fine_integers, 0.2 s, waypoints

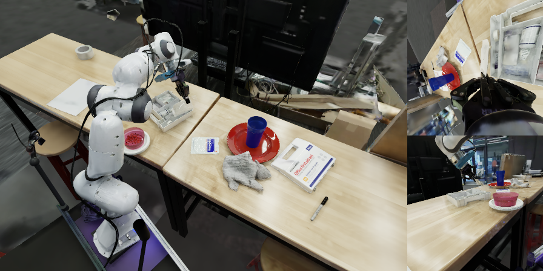R 562 204 113, -8 -60 -80, 11 79 -60, 5. Camera -23 -547 959, 44 47 -76, 73 -68 0
56151,20445,11292,-2024,-29306,9839,492

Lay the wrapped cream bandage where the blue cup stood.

58962,17943,10635,-3054,-28793,10027,36
